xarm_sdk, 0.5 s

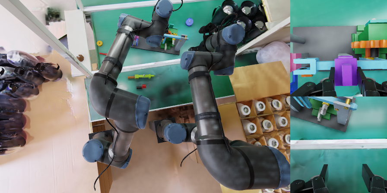R 459 -446 258, 26 0 -96, 0 -100 0, 54. L 661 -255 182, 25 -8 -96, -31 -95 0, 34. Camera 140 -14 994, 13 -11 -99, -18 -98 8
right.set_servo_cartesian([458.5, -445.6, 257.8, -179.8, -15.2, -0.3])
right.set_gripper_position(529)
left.set_servo_cartesian([660.7, -254.6, 181.9, 180.0, -15.4, -18.1])
left.set_gripper_position(333)

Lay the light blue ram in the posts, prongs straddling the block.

right.set_gripper_position(530)
left.set_servo_cartesian([666.8, -257.2, 181.9, 179.9, -15.4, -18.1])
left.set_gripper_position(0)
